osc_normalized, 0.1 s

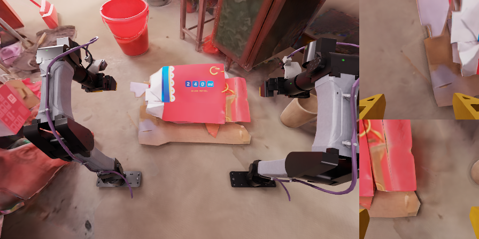R 275 -357 297, 44 0 -90, -2 -100 -1, 93. L 331 343 264, 35 -22 -91, -8 -97 21, 60. Camera -125 19 770, 51 1 -86, 1 -100 -1

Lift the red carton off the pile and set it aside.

[0.000, 0.000, 0.000, 0.000, 0.000, 0.000, -1.00, 0.044, -0.017, -0.051, -0.071, 0.032, -0.023, -0.29]
